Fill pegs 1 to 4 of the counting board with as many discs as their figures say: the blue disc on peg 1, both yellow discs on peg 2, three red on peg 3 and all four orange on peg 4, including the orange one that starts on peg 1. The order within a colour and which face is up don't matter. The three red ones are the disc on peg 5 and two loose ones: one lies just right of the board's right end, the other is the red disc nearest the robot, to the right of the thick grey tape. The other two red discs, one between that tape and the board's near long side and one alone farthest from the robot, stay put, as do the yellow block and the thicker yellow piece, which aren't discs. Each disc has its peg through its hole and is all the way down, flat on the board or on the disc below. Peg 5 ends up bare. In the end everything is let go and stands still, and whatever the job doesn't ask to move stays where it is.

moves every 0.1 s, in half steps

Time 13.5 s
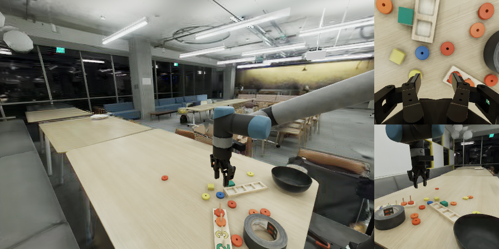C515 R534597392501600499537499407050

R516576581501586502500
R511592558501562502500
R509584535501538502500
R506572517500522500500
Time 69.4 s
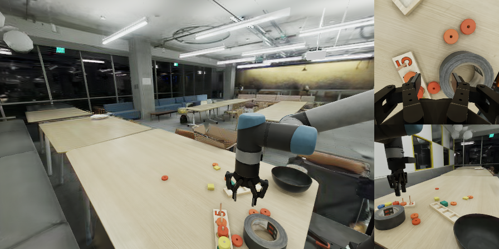C515 R548598364501600500590499457050

R681524577501584502500
R661546567501576502500
R619568547501556502500
R584582531501540502500
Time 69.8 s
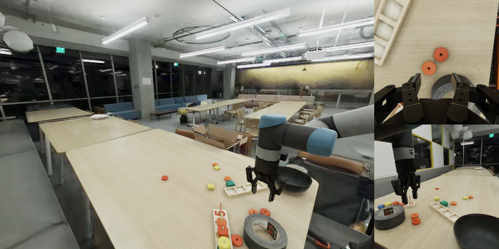C515 R571602374500600500568500427050

R552576517500524500500
R530564507500512500500
R515544501500506500500
R508528497
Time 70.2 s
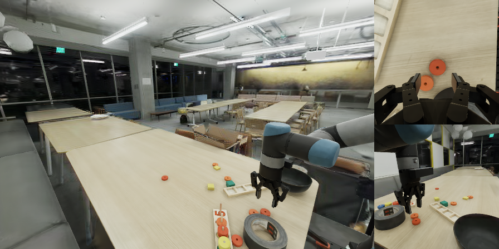C515 R575609376500600500563500422050

R505518496
R503510497
R503508497
R503506497
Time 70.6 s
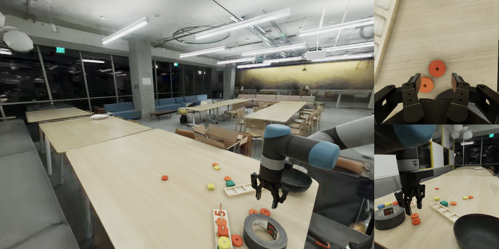C515 R575611376500600501563501422050

R501504497
R501502497
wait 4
R500504500
R500510500500504500500
R503526501500506500500
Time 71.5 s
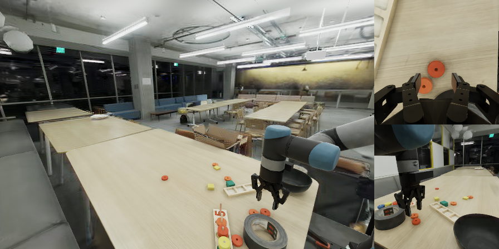C515 R576612376500600500562500422050

R503540503500510500500
R503554503500510500500
R503560503500508500500
R501554504
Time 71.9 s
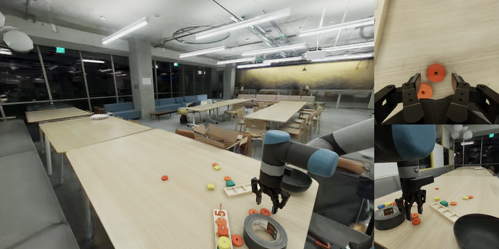C515 R576616376500600500559500420050

R501546502
R501530502
R501518502
R501510502
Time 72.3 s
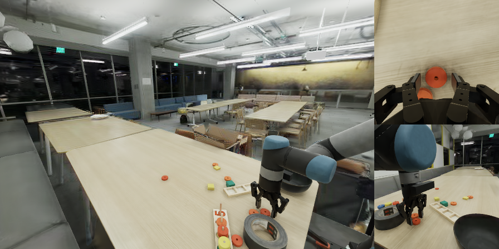C515 R576621376500600500558500419050

R500506500
hold
hold
hold
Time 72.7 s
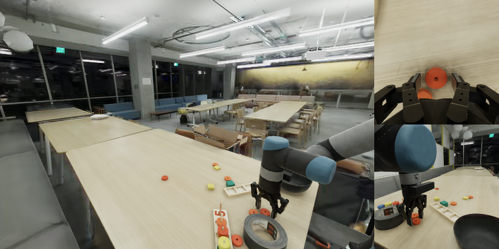C515 R576622376500600500558500419050

hold
hold
R500498500500500500460
R500498500500500500460
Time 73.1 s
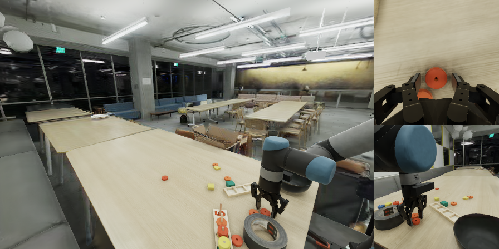C515 R576622376500600500558500419050

R500498500500500500460
hold
R500498500500500500460
R501498502500500500466
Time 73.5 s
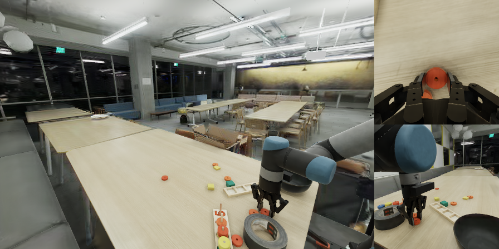C515 R576622376500600500558500419034

R501484502500500500466
R499470503500500500466
R496434501
R494402500500498500490
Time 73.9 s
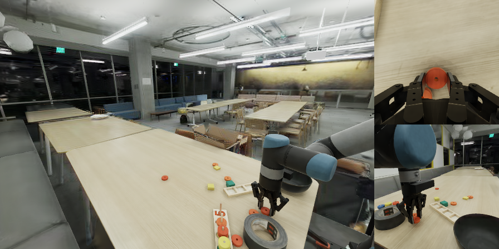C515 R576620376500600500558500419034

R471386489500486500490
R451382478501476502490
R410406458501456502490
R377432440501438502490
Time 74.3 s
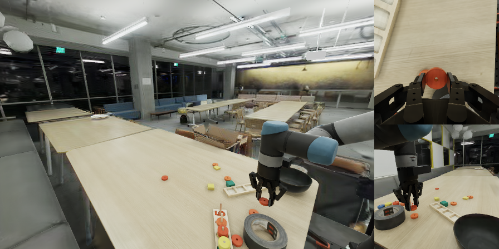C515 R571606374500600500565500424034

R342460424500422500490
R319478410500410500490
R307490406500406500490
R304496403500404500490
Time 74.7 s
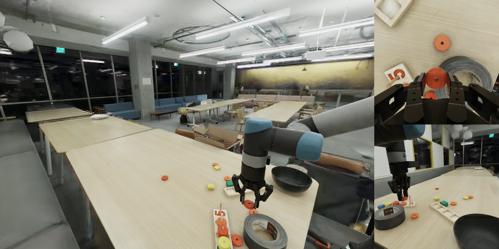C515 R551602365500600500587500451034

R324504413500414500490
R346508422500424500490
R386526441500444500490
R419540459501462502490
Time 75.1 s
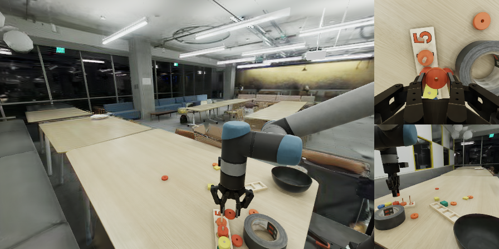C515 R533603355501600500598499481034

R449546475501478502490
R470544487501488502490
R483534493500494500490
R492522494
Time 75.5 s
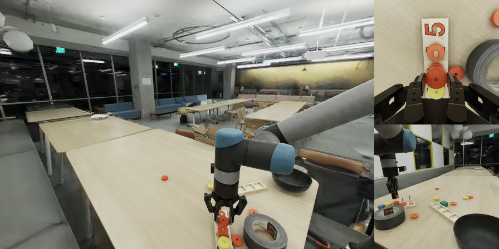C515 R528607353500600500599500488034

R496516495
R499510496
R499508496
R499506496
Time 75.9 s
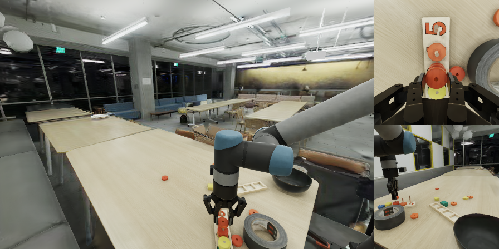C515 R528609353500600500599500488034

R499504496
R499504498
hold
hold
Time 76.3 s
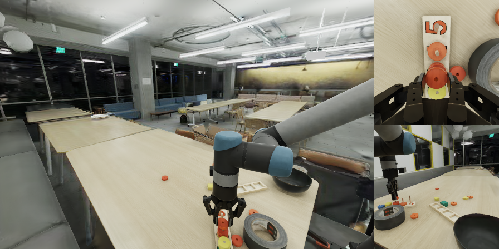C515 R528609353500600500599500489034

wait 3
R502502499
R502504499
R502506499
R502508499
R502508499499500498490
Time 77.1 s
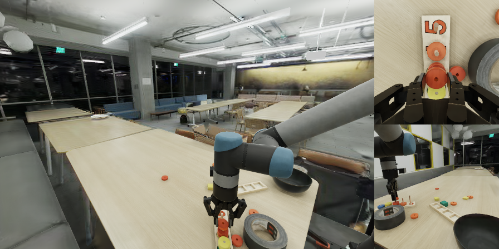C515 R528610353500600500599500489034

R503508501
R502508499
R502506499
R502506499
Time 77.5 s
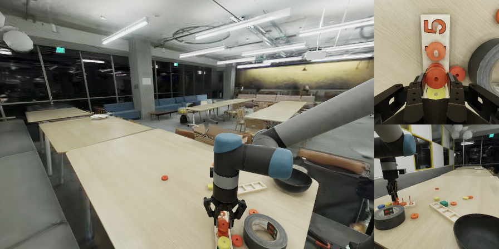C515 R528611353501600500599499489034

R502506499
R502506499499500498490
R500508500
R500506500
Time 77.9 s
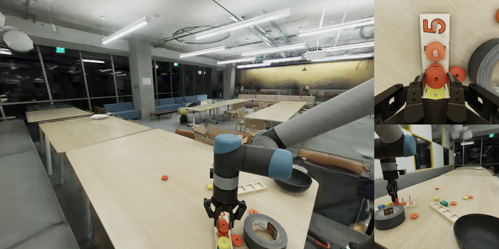C515 R528612353501600499599499489034

R501504502
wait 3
R499502503
R499506503
R499506503
